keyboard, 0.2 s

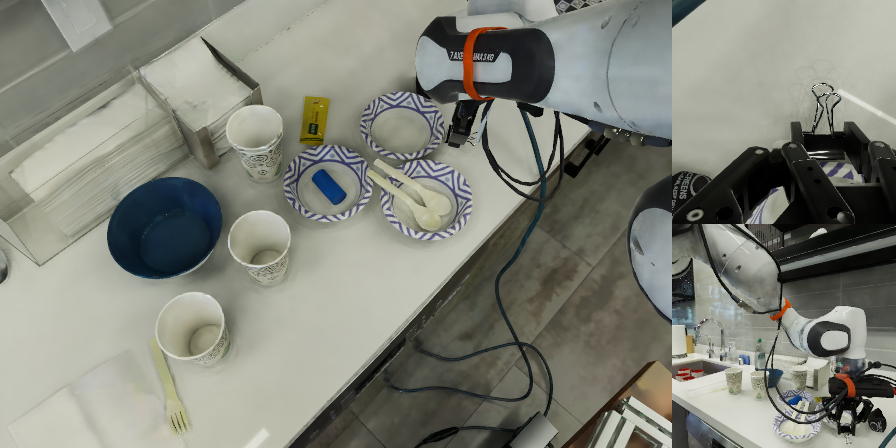R 209 723 554, -1 100 1, -28 0 -96, 32. Camera 759, 0 89 46, 100 0 0

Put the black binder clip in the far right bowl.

> a1 r6 x32
